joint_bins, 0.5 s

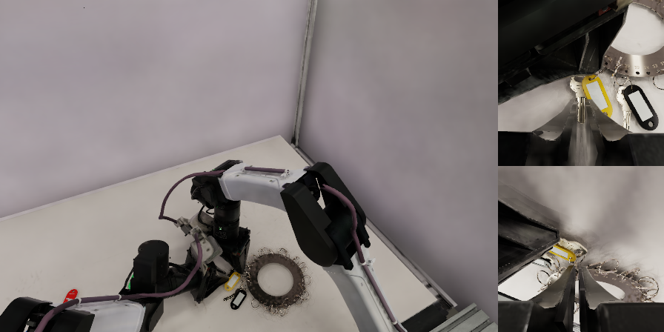R joints 20 129 102 -68 -10 -22, 347 -160 30, -14 14 -98, 64 -75 -20, 5. L joints -40 131 70 39 42 13, 346 -121 23, 9 -94 -33, -99 -10 2, 6. Camera -33 0 714, 67 -33 -66, -44 -90 0

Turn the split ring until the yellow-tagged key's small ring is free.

141 130 129 129 154 152 0 128 128 128 128 128 128 0
